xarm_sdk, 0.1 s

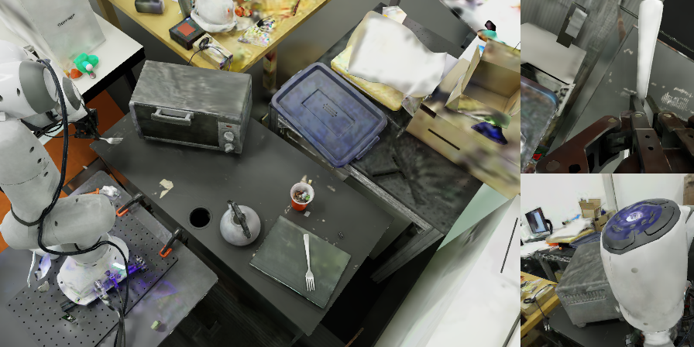R 265 369 76, 1 -17 -99, 88 47 -7, 8. Camera 58 -586 1299, 35 29 -89, 64 -77 0
arm.set_servo_cartesian([265.4, 368.5, 76.0, -176.1, 8.8, 118.6])
arm.set_gripper_position(73)

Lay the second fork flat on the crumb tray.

arm.set_servo_cartesian([258.9, 360.9, 85.6, -174.4, 8.0, 119.4])
arm.set_gripper_position(1)
